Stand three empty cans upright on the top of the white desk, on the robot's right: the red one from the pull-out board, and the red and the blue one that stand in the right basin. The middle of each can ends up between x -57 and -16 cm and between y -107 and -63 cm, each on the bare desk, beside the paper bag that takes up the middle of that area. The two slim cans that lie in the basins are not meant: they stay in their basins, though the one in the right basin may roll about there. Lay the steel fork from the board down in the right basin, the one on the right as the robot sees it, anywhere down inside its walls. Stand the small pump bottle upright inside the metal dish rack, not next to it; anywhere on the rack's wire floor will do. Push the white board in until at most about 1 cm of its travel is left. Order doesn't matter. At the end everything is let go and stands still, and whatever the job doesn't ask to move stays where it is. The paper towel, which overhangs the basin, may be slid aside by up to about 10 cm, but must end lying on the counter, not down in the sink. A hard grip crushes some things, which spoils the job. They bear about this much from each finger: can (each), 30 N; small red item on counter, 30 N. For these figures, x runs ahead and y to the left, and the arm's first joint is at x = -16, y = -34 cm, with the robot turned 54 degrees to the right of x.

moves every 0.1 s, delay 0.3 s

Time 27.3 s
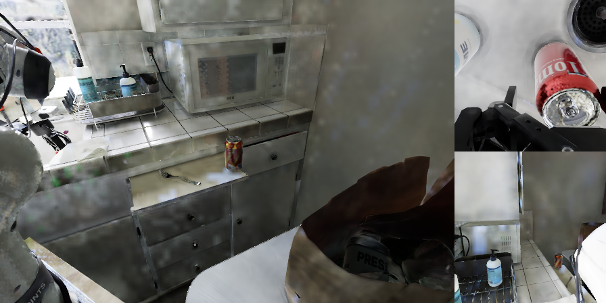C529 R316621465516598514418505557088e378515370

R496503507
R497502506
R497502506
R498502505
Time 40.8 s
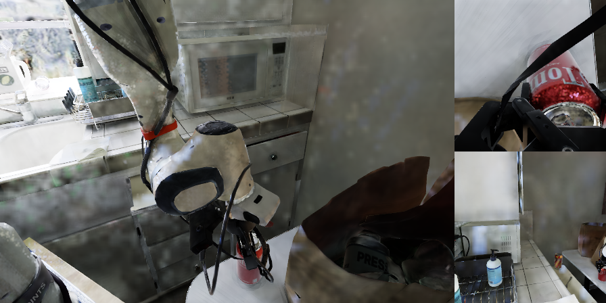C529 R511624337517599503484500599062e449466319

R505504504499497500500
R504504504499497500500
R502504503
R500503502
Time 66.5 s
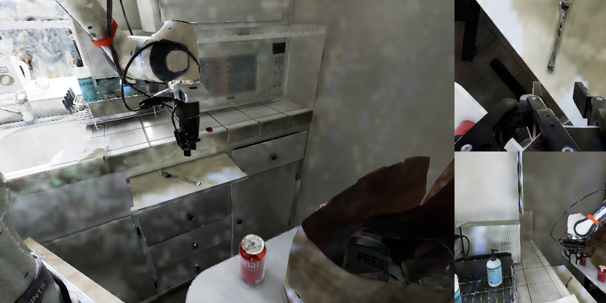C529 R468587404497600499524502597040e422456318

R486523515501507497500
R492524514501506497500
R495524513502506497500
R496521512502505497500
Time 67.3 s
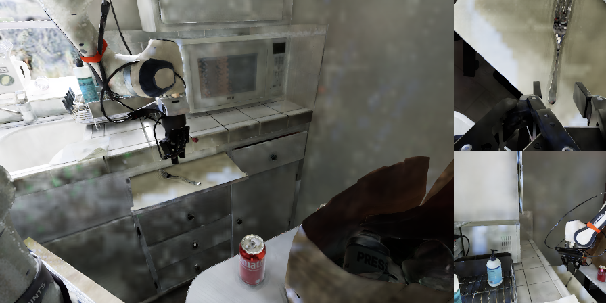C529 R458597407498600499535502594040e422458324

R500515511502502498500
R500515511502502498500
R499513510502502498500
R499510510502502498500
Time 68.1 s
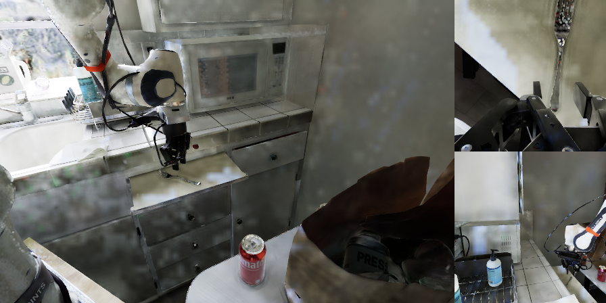C529 R458603407499600498537502593040e423460328

R499505508
R499504506
R501502503
R502500502
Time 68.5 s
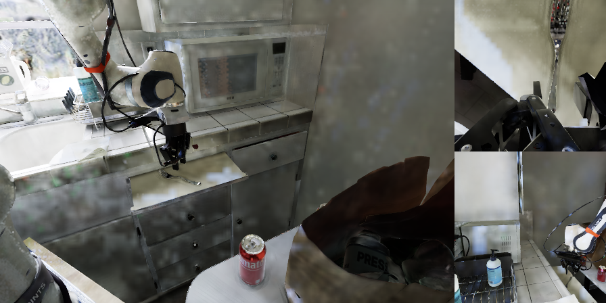C529 R458603409499600500538501592040e423460329

R503499501
R503498501
R503498501
R502499500
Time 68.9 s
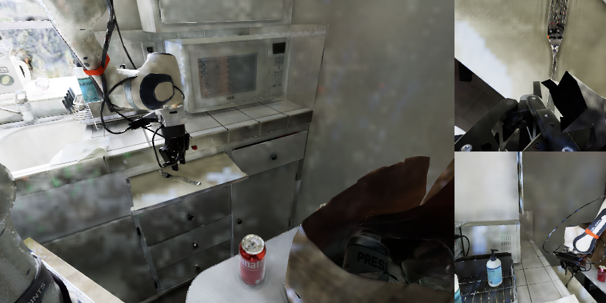C529 R457604410500600500539500592040e423461330

hold
hold
hold
hold
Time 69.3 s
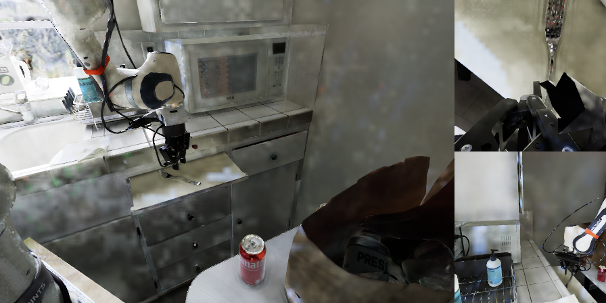C529 R457604410501600501538499592040e423461330

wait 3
R501511499
R501521499
R500532500
R501540502
R500537503
R500532504
R500520506
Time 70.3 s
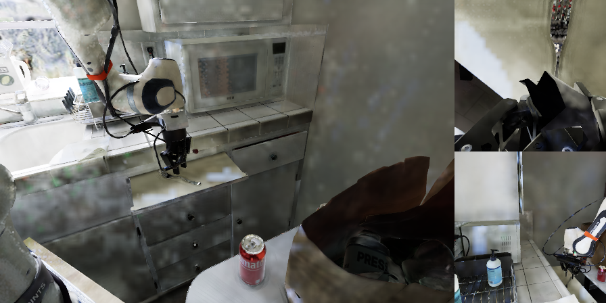C529 R458609409500600499539501592040e424462333

R500510507
R499503507
R498500506
R498501505
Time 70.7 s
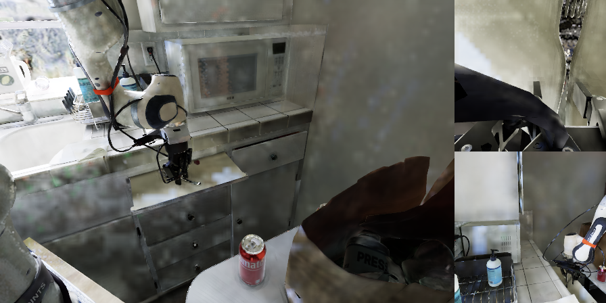C529 R458618408501600498538502592040e426466340

R497501504
R497501502501500501460
R498501501501499501460
R499500500500499501462
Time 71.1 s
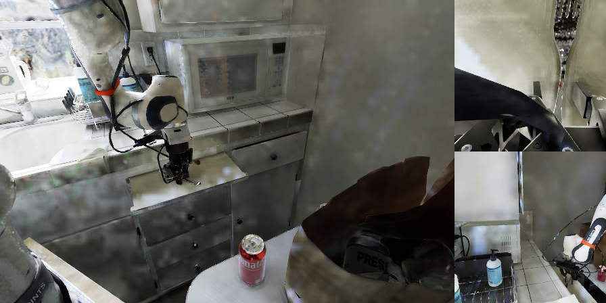C529 R458619409501600499539500592040e426467340

R500501499500499501471
R499501498499500500481
R499501498499500500490
R499501498499500500495
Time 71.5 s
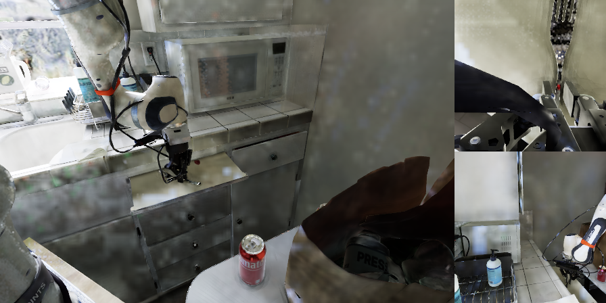C529 R458619410500600500539500592015e427467341

R499501498499500500495
R499501498499500500495
R499501498
R499501498
R499501498
R499501498
R499490498
R499480498
R497469497499499500495
R496459498500497500495
R493445496501495499495
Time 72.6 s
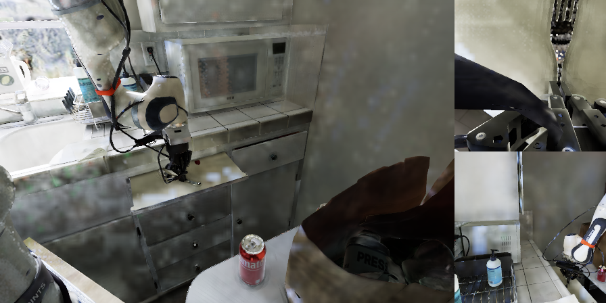C529 R458619410500600500538500592005e426467340

R490435493502493499495
R485434490502493499495
R481437488502493499495
R484454488502494498495
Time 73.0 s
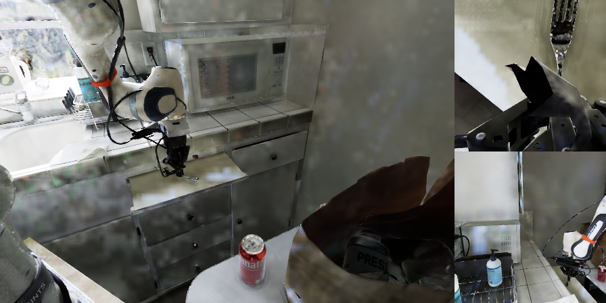C529 R456611410499600498536502593005e425464335

R490470490502496498495
R495484491
R499491493
R500492495
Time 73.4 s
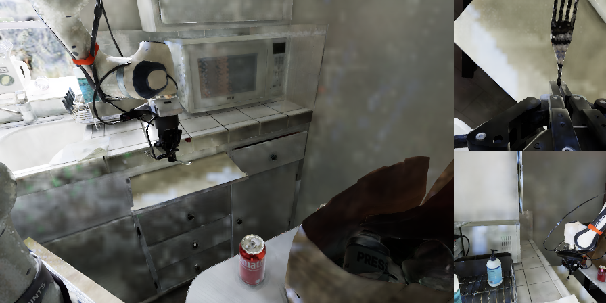C529 R452597409499600499531501595005e420458324

R501491497
R501491498
R501492498
R500495498
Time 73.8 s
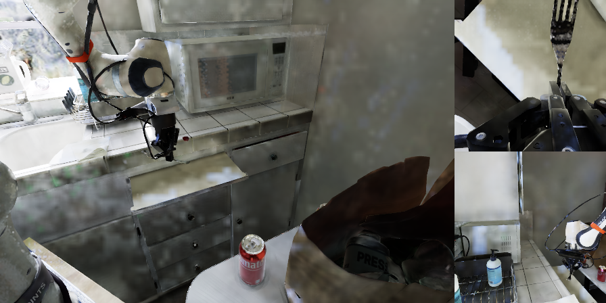C529 R451596407499600499530501595005e420457321

R500498498
hold
hold
R501502501
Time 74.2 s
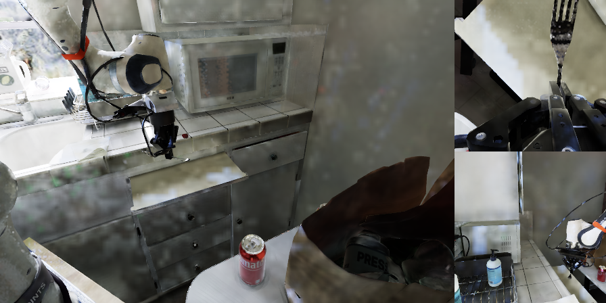C529 R451593407500600500529500596005e419456319

R501501501
R501501502
R501501502
R501501502
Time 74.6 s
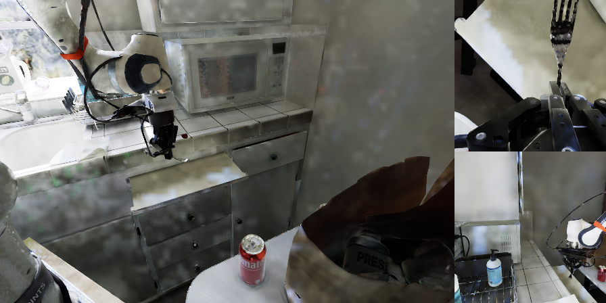C529 R451593406500600500529500596005e419456318

R501501502
R501501502
R489489503499498500495
R477477504499496500495
R461465507500494500495
R450456508500492500495
R447457508500492500495
R450463507500493500495
R457471506500494500495
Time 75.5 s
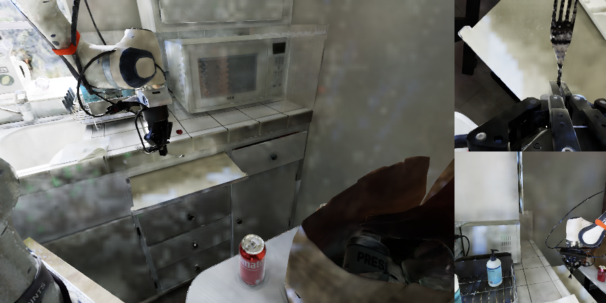C529 R445589408500600499526501597005e417455316

R459478507500495501495
R458483509500495501495
R458485510500495501495
R455487511499495501495
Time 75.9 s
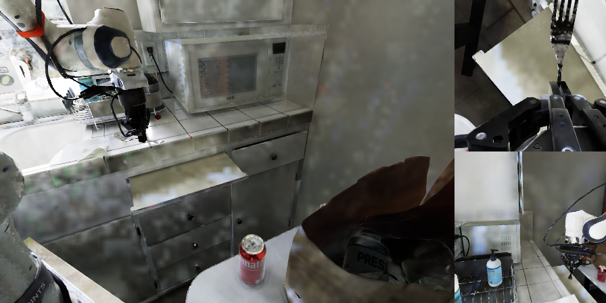C529 R430579411501600500518500598005e413454309

R453489512499495502495
R454490512499495502495
R453493513499495502495
R451495515499495503495
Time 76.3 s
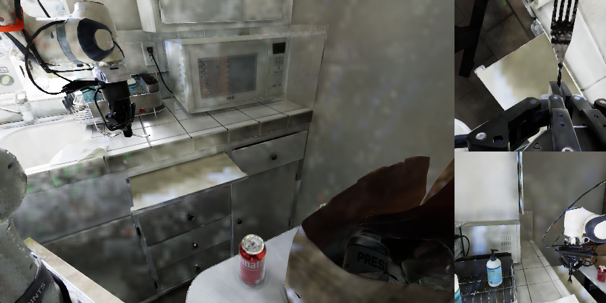C529 R418575414502600500512499599005e411454308

R452498515499495503495
R451500517498495503495
R450501517498495503495
R451502518498496503495
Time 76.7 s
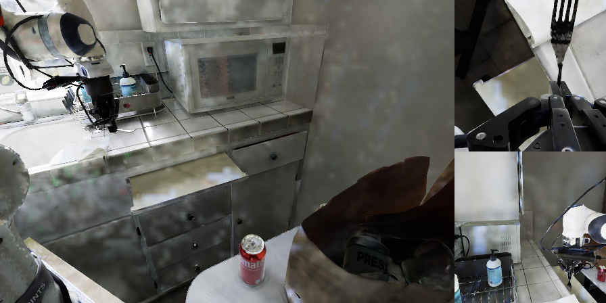C529 R405572417503600502506498600005e409454309

R451503518498495503495
R450504518497495503495
R452504518497495502495
R451504519497495502495
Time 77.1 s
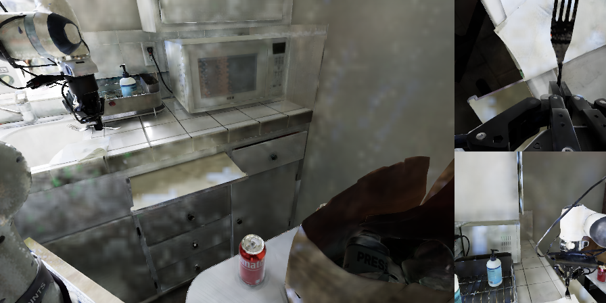C529 R392572420502600502501498600005e408455313

R451505520498495501495
R454505519498495501495
R453507520498495501495
R453507520498494501495
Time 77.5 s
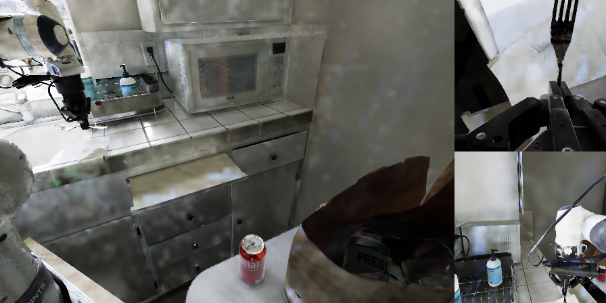C529 R378572424501600501495499600005e406456319

R452508520498494501495
R451509521498494501495
R450510521498494501495
R450511522498494501495
